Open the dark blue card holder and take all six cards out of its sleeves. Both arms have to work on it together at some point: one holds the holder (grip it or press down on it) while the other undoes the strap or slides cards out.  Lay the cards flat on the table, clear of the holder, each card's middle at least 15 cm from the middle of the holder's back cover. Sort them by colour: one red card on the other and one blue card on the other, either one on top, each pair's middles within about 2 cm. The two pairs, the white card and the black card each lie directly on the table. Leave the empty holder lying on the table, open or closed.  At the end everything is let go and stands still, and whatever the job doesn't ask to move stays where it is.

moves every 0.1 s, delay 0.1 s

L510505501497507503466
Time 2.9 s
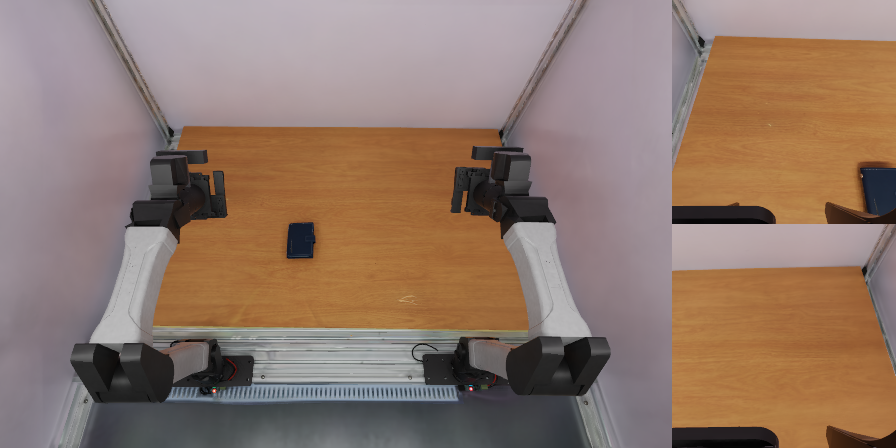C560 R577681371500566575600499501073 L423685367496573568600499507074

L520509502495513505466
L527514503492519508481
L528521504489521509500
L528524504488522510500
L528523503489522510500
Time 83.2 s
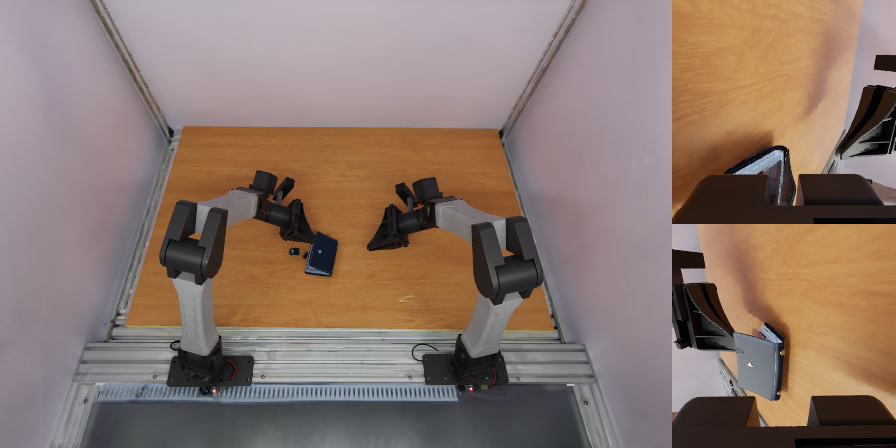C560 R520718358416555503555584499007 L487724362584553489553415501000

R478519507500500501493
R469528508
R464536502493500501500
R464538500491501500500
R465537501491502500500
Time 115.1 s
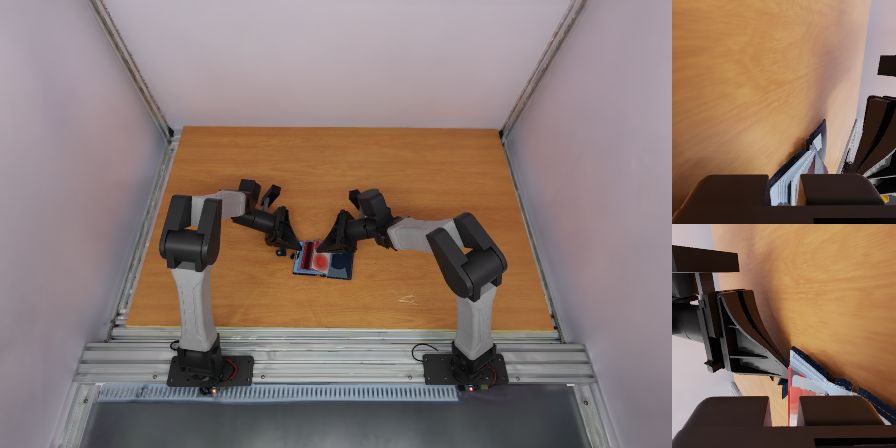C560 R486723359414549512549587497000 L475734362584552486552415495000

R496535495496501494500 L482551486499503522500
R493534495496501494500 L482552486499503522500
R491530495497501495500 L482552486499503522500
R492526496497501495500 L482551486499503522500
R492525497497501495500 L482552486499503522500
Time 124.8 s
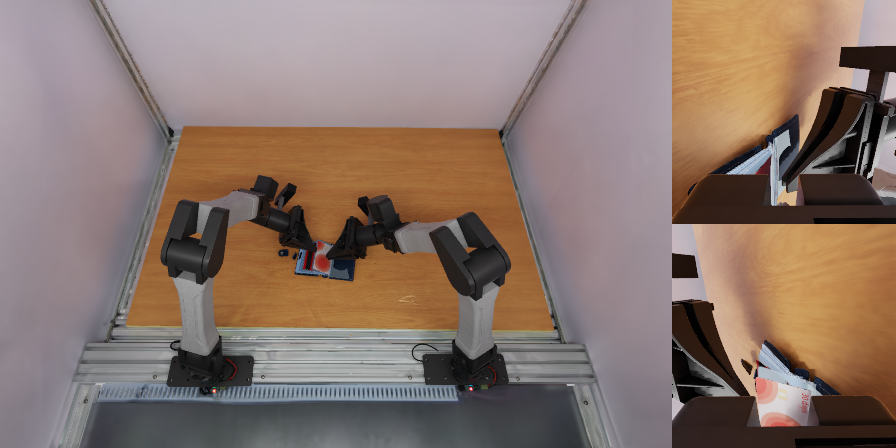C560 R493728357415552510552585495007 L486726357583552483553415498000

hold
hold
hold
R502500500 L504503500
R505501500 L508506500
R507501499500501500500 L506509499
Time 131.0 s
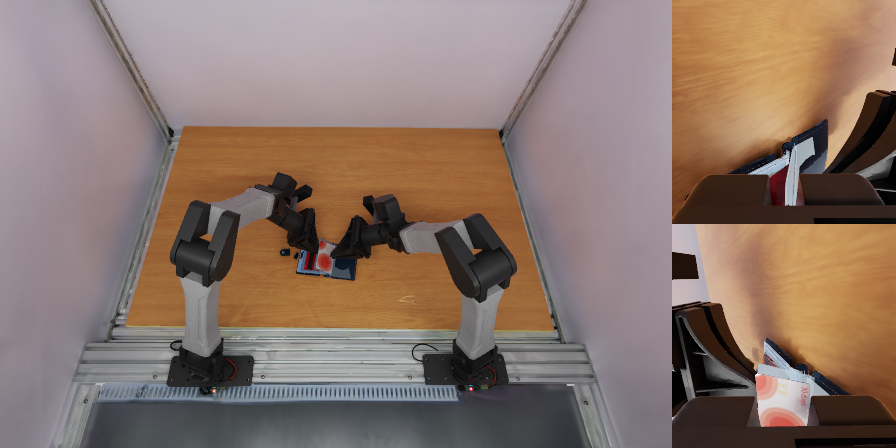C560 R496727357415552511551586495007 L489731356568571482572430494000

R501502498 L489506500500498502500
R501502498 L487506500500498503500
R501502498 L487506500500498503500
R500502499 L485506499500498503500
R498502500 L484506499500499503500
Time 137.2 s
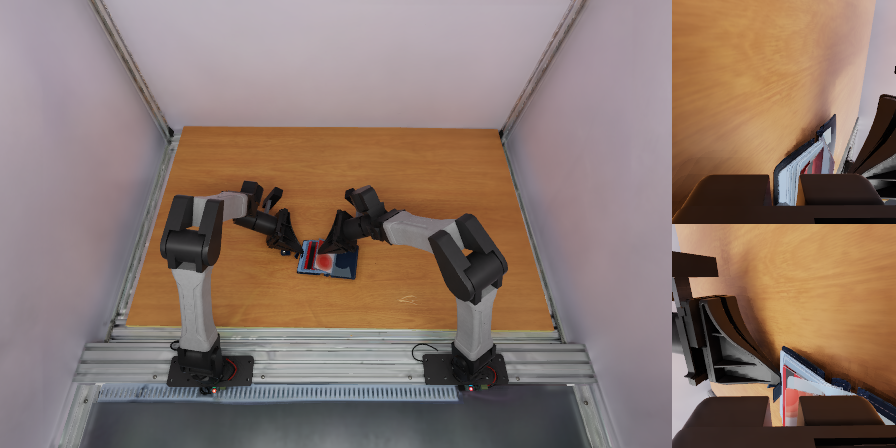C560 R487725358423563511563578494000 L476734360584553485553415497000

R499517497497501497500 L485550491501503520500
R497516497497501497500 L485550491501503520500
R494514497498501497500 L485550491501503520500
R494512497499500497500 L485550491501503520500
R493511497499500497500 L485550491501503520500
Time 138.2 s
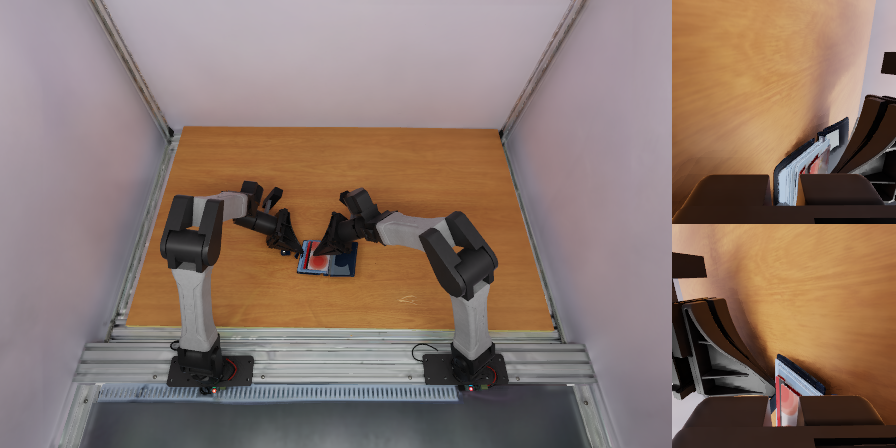C560 R483728359424564511564577493000 L476734360584553485553415497000

R497509497498500498500 L485550491501503520500
R499509497498500498500 L485550491501503520500
R499509497 L485550491501503520500
R499508497 L485550491501503520500
R499508496 L485550491501503520500
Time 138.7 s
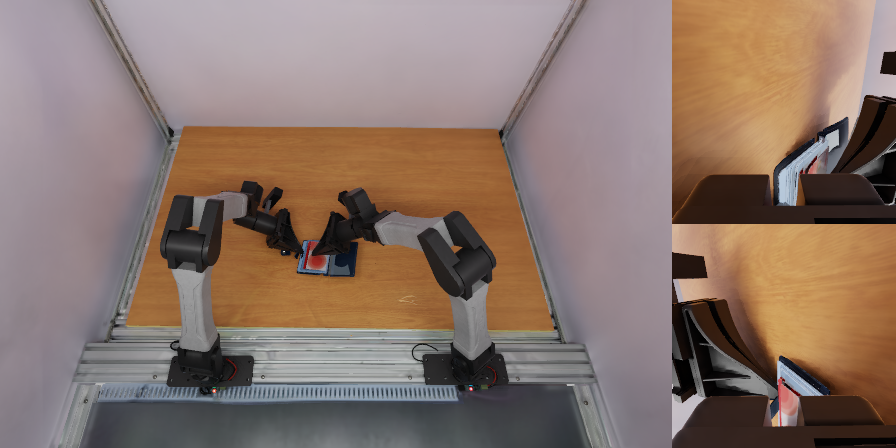C560 R482728359424564511564577493000 L476734360584553485553415497000

R500508496 L485550491501503520500
R501508496 L485550491501503520500
R501508496 L485550491501503520500
R501507497 L485550491501503520500
R501507497 L485550491501503520500
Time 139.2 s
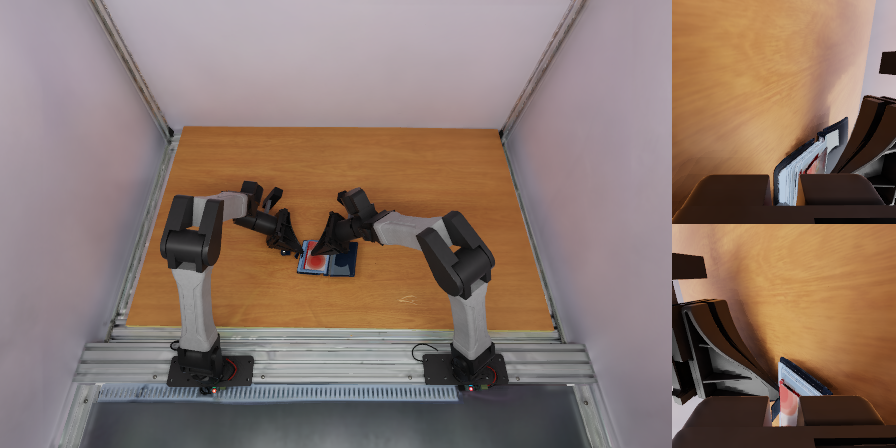C560 R482728359424564511563577492000 L476734360584553485553415497000

R502507496 L485550491501503520500
R502506496 L485550491501503520500
R502506496 L485550491501503520500
R502506496 L485550491501503520500
R501497497500500499500 L485550491501503520500
R499489498500499501500 L485550491501503520500
R499481498 L485550491501503520500
R500473498 L485550491501503520500
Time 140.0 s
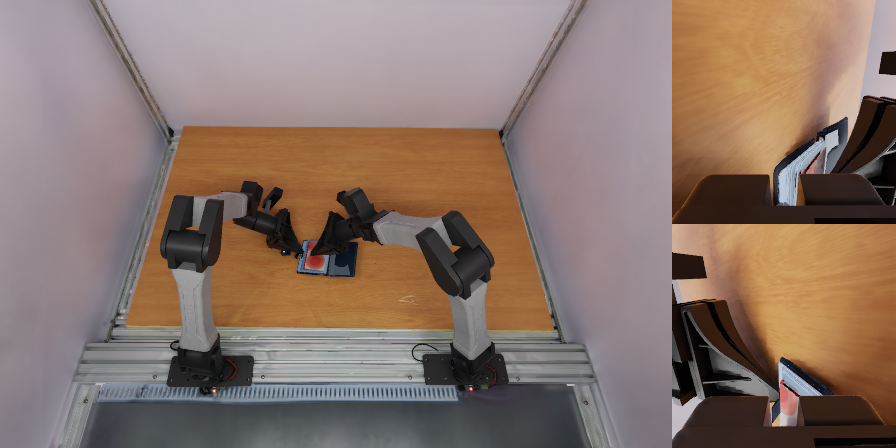C560 R482728359424565510564576492000 L476734360584553485553415497000

R500474499 L485550491501503520500
R499475501503500503500 L485550491501503520500
R512472500505500508500 L485550491501503520500
R524470499505500511500 L485550491501503520500
R525471497504499511500 L485550491501503520500
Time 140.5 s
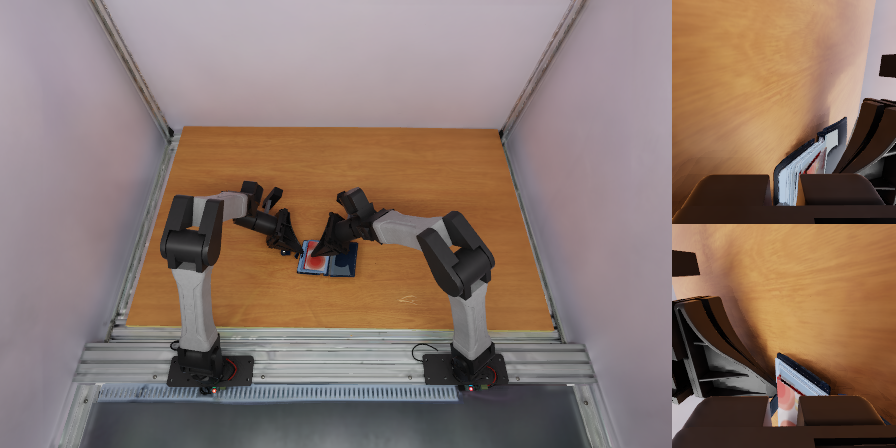C560 R483728358425566509565575490000 L476734360584553485553415497000

R526473500504499511514 L485550491501503520500
R523474500505498512510 L485550491501503520500
R523475498505498511508 L485550491501503520500
R523481498504499509500 L485550491501503520500
R516482499505498508500 L485550491501503520500
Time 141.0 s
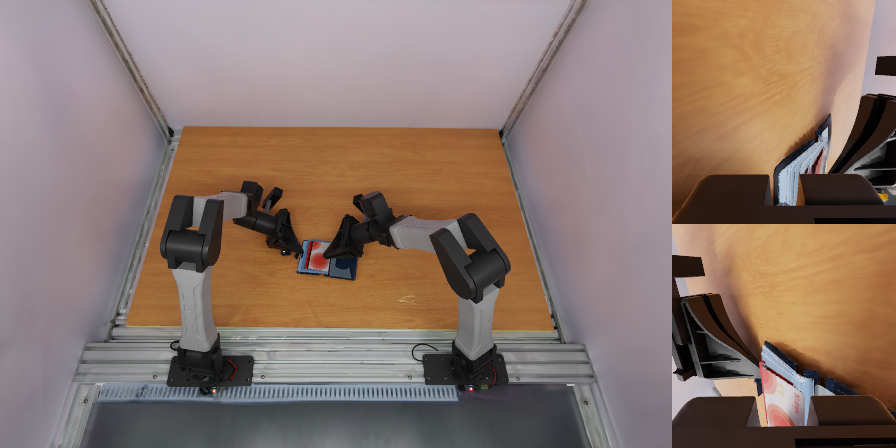C560 R492728357420560510559580490007 L476734360584553485553415497000

R512483499505498507500 L485550491501503520500
R509484500505498506500 L485550491501503520500
R507484500505498506500 L485550491501503520500
R504485501505498506500 L485550491501503520500
R502486502504498506500 L485550491501503520500
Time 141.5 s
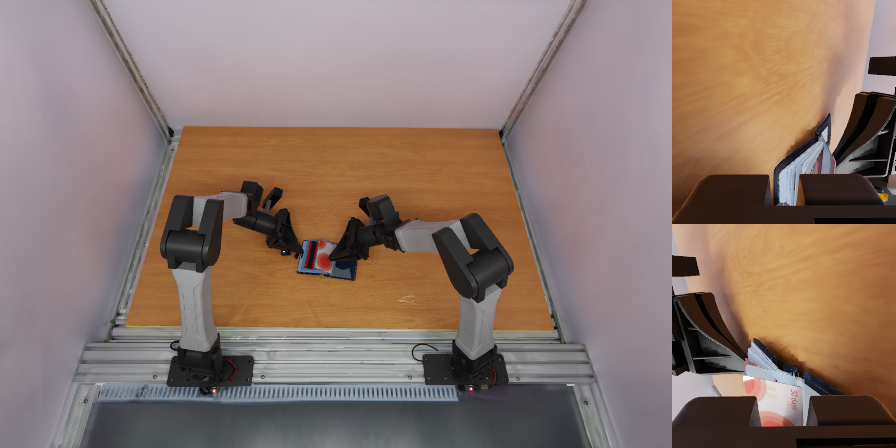C560 R495729356419558510558581491007 L476734360584553485553415497000

R501487502503499506500 L485550491501503520500
R501487501503499505500 L485550491501503520500
R502488500501499504500 L485550491501503520500
R504489499500499504500 L485550491501503520500
R504489500501499504500 L485550491501503520500
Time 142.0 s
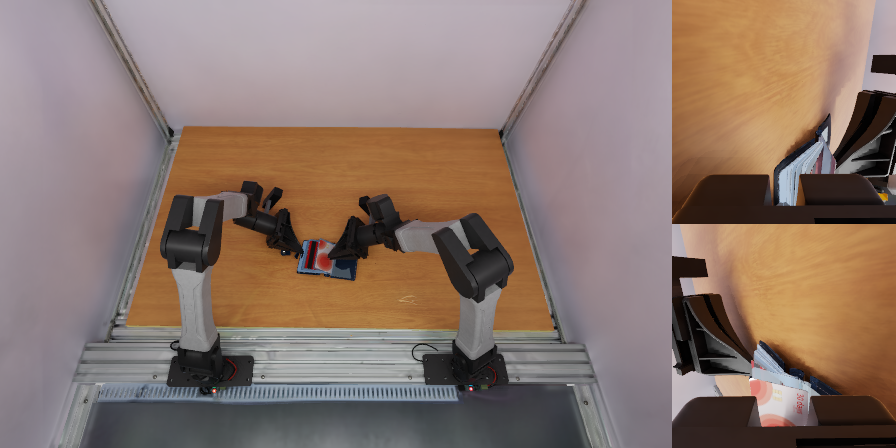C560 R494729357418557512556582493007 L476734360584553485553415497000

R504489499501499504500 L485550491501503520500
R503489499501499504500 L485550491501503520500
R503489499501499504500 L485550491501503520500
R502488501501499503500 L485550491501503520500
R501489502502500503500 L485550491501503520500
R500490502502500502500 L485550491501503520500
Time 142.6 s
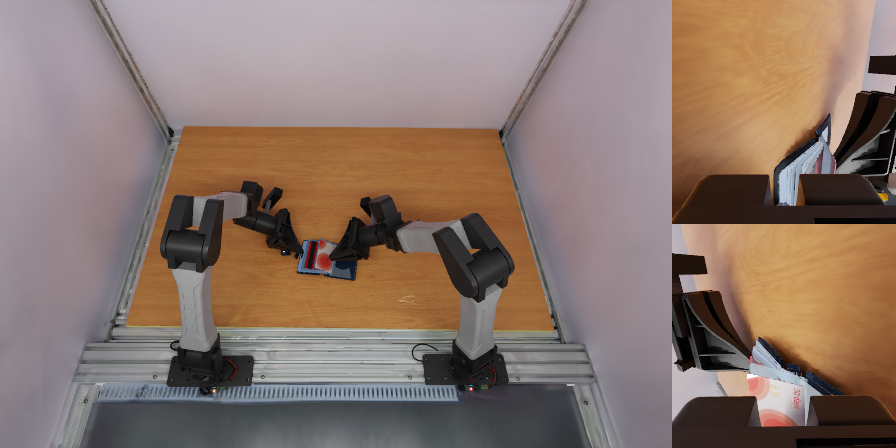C560 R495729356417555510555583492007 L476734360584553485553415497000

R499491501 L485550491501503520500
R499494501 L485550491501503520500
R500497501 L485550491501503520500
L485550491501503520500
L485550491501503520500
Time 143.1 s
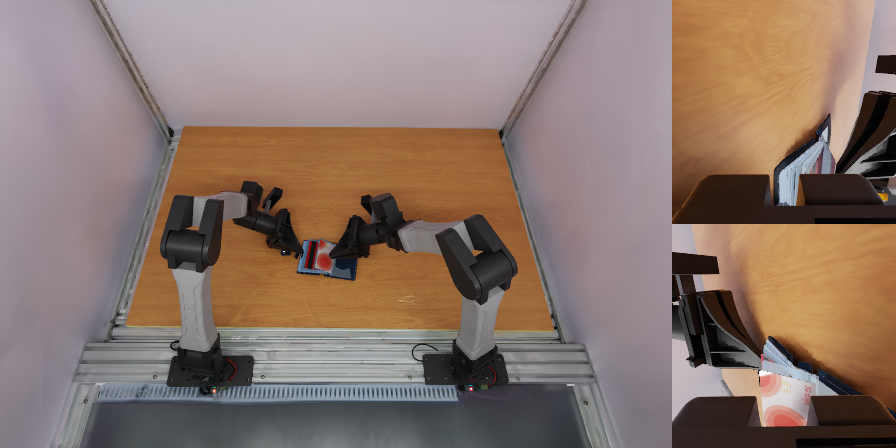C560 R495726357416554511553584494007 L476734360584553485553415497000

L485550491501503520500
R501501500 L489535494500502514500
R502501500 L493521498499502507500
R503501500 L494515500499502504500
R504501500500500501500 L498506499499502502500
R505502499 L501497499500501500500
R505502498 L501492500
R504501498 L501487500
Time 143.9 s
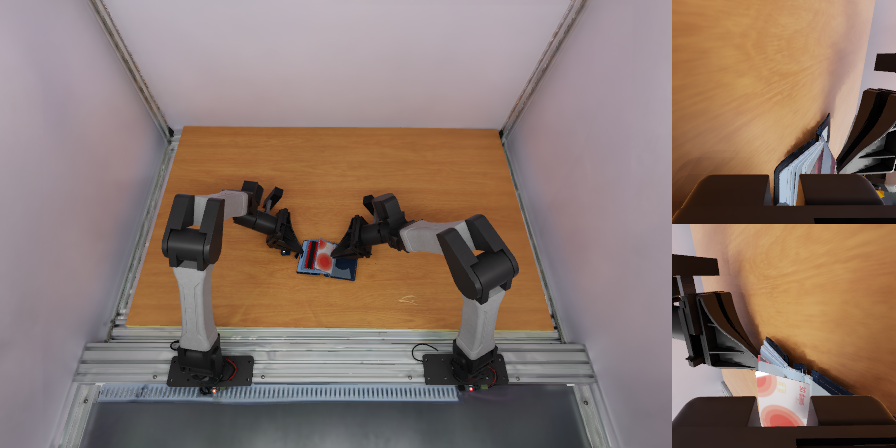C560 R496727357416554511553584493007 L476734360584552482552415498000

R502500498 L501488502
L502489505503501500500
L504475504505501502500
L506463503505500505500
L516455503507500509500
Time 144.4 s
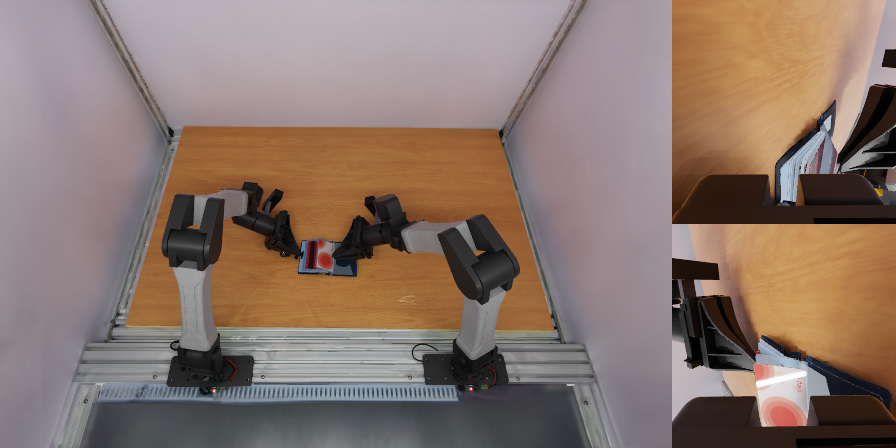C560 R497727356416554511553584492007 L474734358581555479556417502000

L526450504509500512500
L537457503509500510500
L537467502506499507500
L532477502503497505500
L523479504502496502500
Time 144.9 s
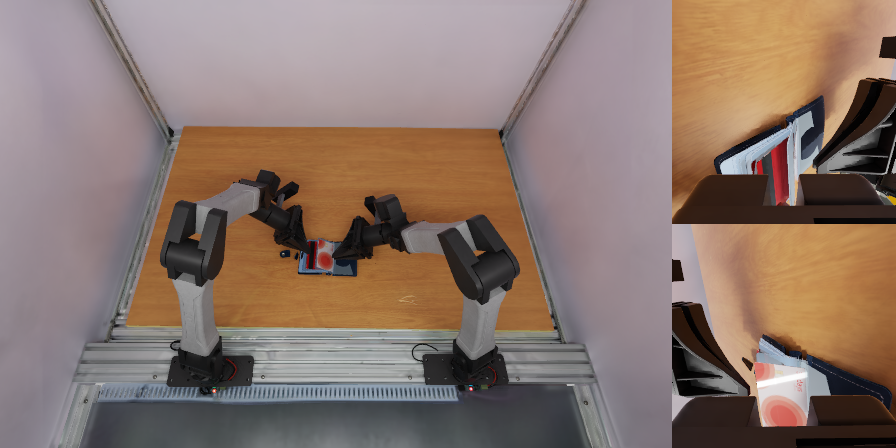C560 R497727356416553511553585494007 L482727356570569480569428494000

L521480506503496499500
L521480506503497497500
L522480504503498496500
L521481502502498495500
L519481502502499495500
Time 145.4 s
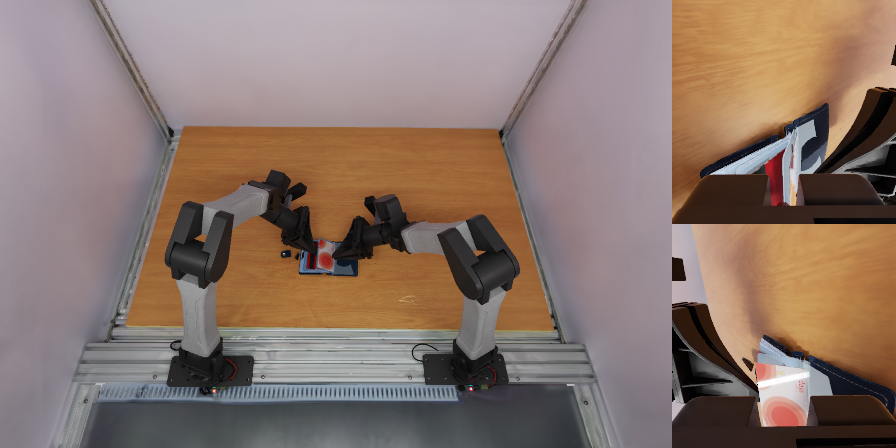C560 R497727356416553511553585494007 L486728356567572482573431496000

L516484501502499495500
L514487500502499495500
L514490499501500495500
L512491496500500496500
L511491495499500496500
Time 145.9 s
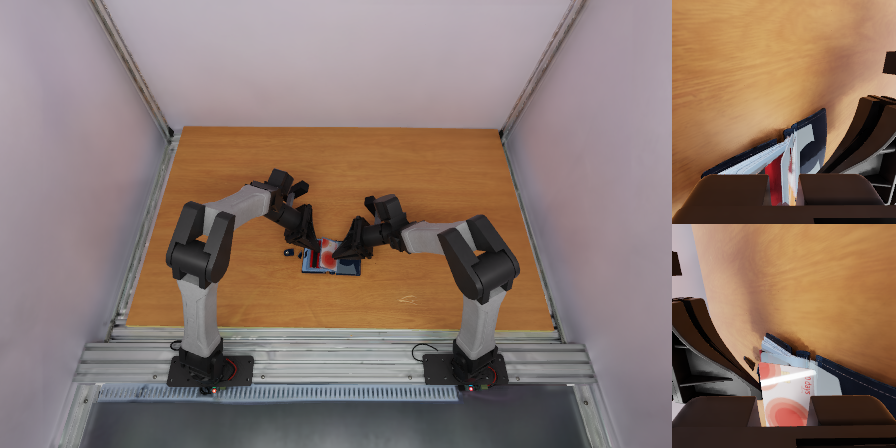C560 R497727356416553511553585494007 L488728358568572485572431495000

L511491495499500496500
L511491494498500496500
L510491494498500496500
L510491494498500496500
L509492493498500497500
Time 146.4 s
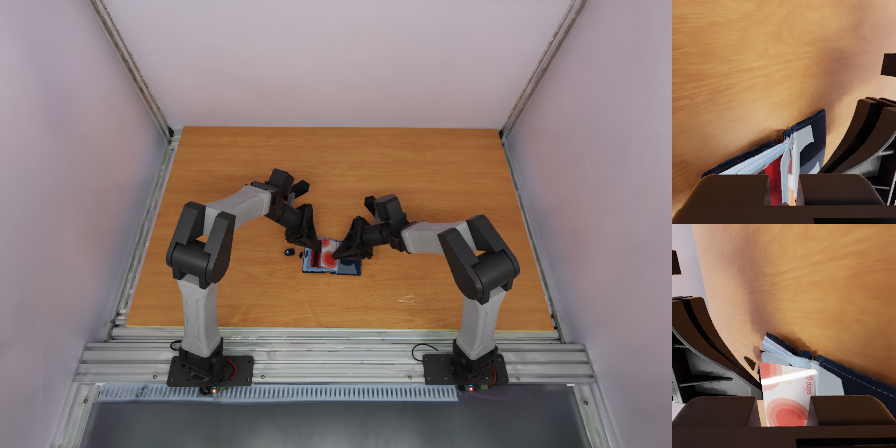C560 R497727356416553511553585494007 L489728358568572485572430495000

L507492494499501497500
L505492495
L502493498
L501493500
L500493501
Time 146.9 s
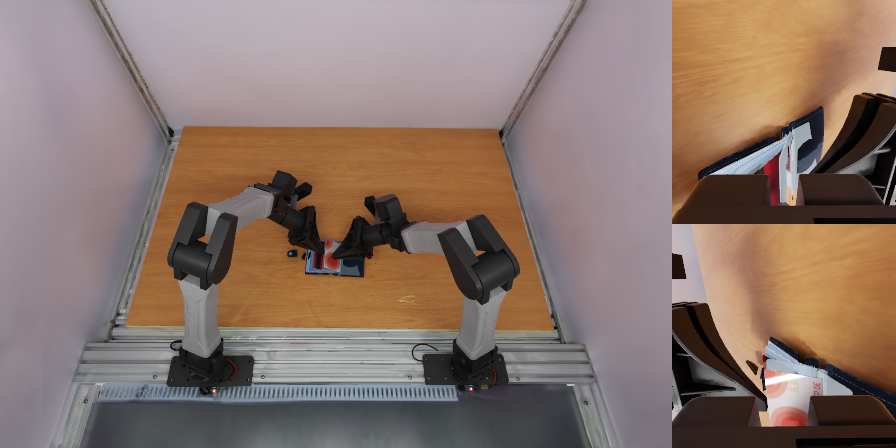C560 R497727356416553511553585494007 L491728356569570483570429496000

L500494502
L500496502
L499498502
hold
hold
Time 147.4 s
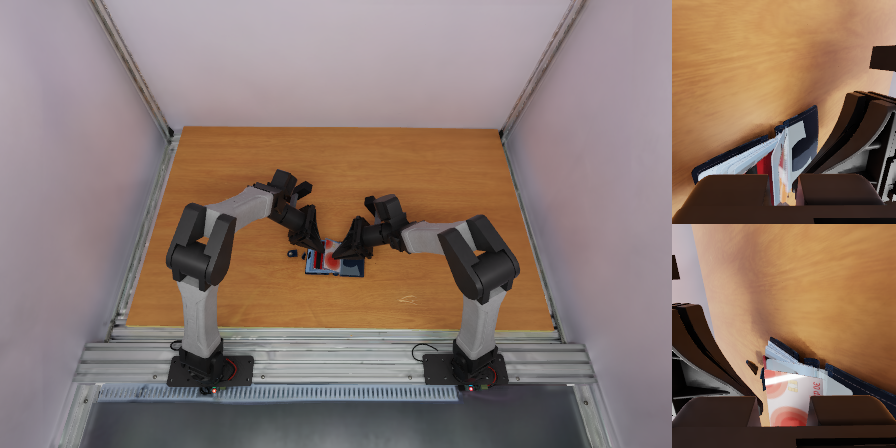C560 R497727356416553511553585494007 L491726356570569484570428495000

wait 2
R506500501500499501500
R512500502500497501500
R517500503500496500500 L504500501500498500500
R518499502501495500500 L508499501500497500500
R509496503503495501500 L510499501500496500500
R502494504504496502500 L511500497498495501500
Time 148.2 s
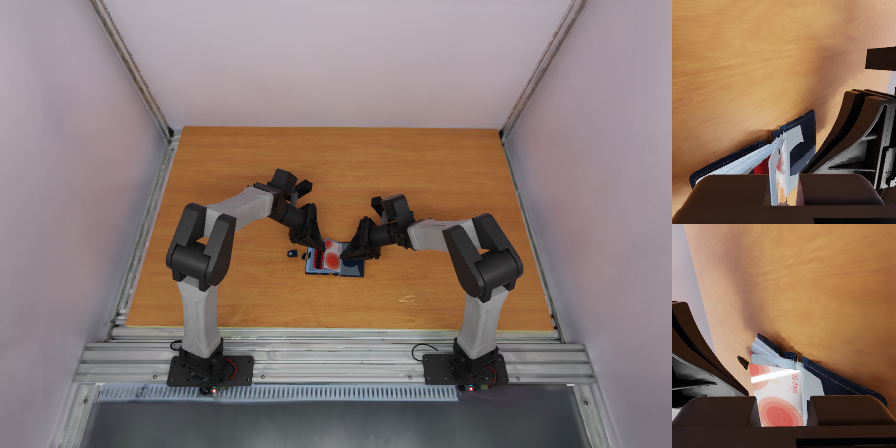C560 R503728356416554508553584492007 L492726358571569486569428495000

R498494504503497502500 L508506496498496502500
R497494505503498501500 L504512497497496503500
R497494506 L500516498498497503500
R497494506 L499518498498498503500
R497494506 L497521497498498504500
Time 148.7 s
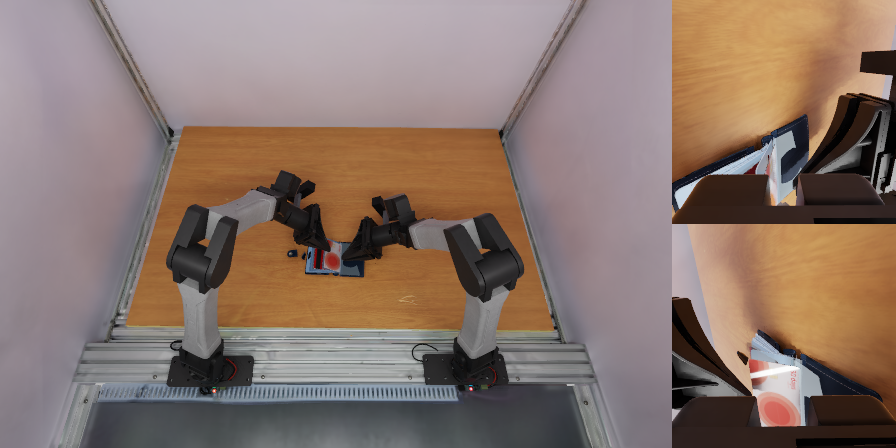C560 R503728356416553507553585495007 L495726357573568488568427496000

R498496505 L495524497497498505500
R499498502 L492524497496498505500
L490524498496498505500
L488523498497499505500
L486523498497499505500
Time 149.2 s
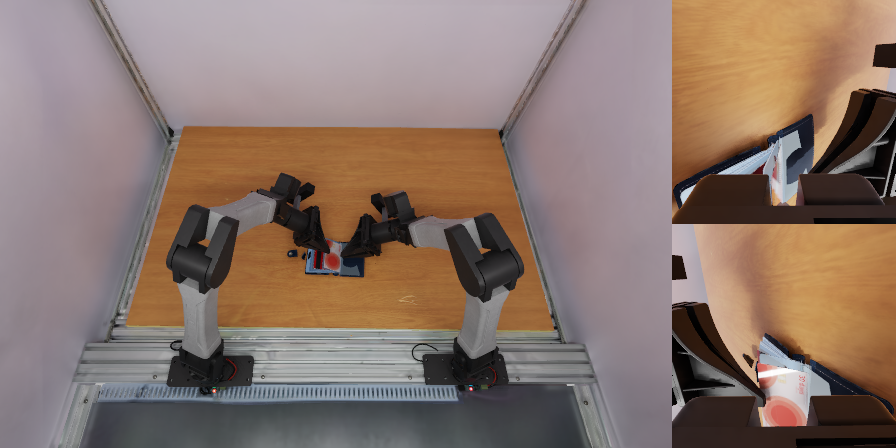C560 R503726357415552507552585497007 L495728357572568488568427496000

L486522499497499505500
R498502500 L485521499497499505500
R497503500 L485520499497499504500
R497504500 L486520498497499504500
R497505501 L485519498497499504500
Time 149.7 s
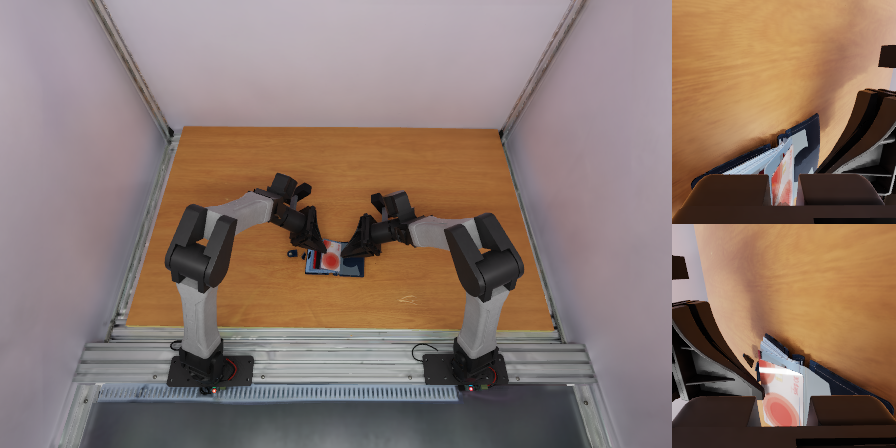C560 R503726357415552507552585497007 L492728357572569488569427496000

R495507501 L485518497497499504500
R496507501 L488518497497500504500
R496508500 L490517497497500504500
R497508499 L493516497498500503500
R497508499 L493516498498500503500
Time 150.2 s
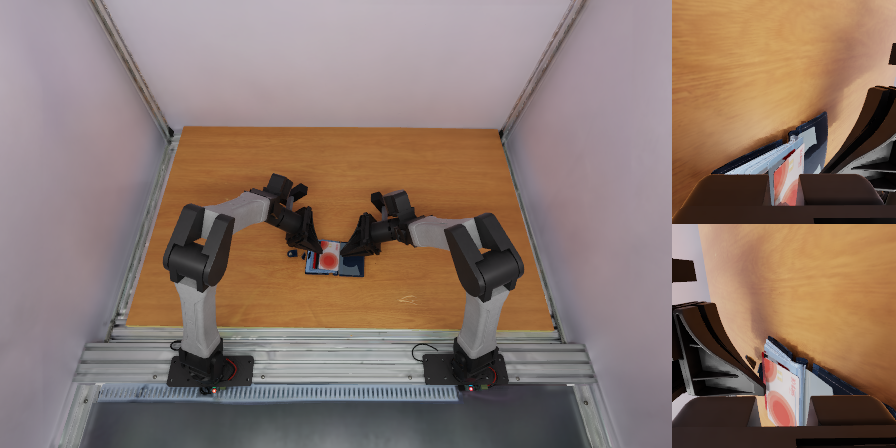C560 R502726358415552508552586499007 L490729357571569488569428497000

R497508499 L493516498497499503500
R497508499 L494516498497499503500
R498508499 L494515498497499503500
R499508499497501499500 L496513498498500503500
R500506499 L497510498
